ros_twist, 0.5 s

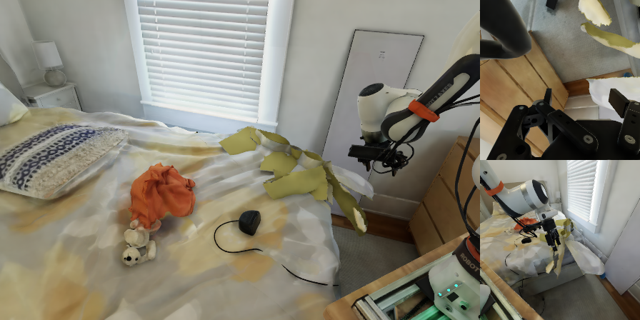R 399 -156 171, -14 -40 -91, 90 34 -29, 84. Camera -68 646 712, 75 -35 -56, -40 -91 4

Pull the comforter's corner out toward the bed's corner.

twist: {linear: {x: -0.055, y: -0.096, z: -0.057}, angular: {x: -0.58, y: 0.33, z: 0.79}}
gripper: {position: 0.084}
